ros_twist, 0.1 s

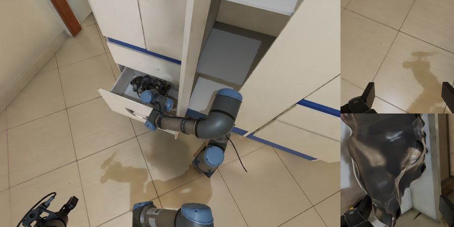R 571 -452 205, 19 -61 -77, 11 -77 63, 88. L 372 371 475, 49 2 -87, 2 -100 -1, 88. Camera 81 4 1301, 27 -30 -91, -74 -67 0

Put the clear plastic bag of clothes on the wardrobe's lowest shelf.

right_twist: {linear: {x: 0.016, y: 0.000, z: 0.006}, angular: {x: 0.00, y: 0.06, z: 0.15}}
right_gripper: {position: 0.087}
left_twist: {linear: {x: 0.000, y: 0.000, z: 0.000}, angular: {x: 0.00, y: 0.00, z: 0.00}}
left_gripper: {position: 0.088}
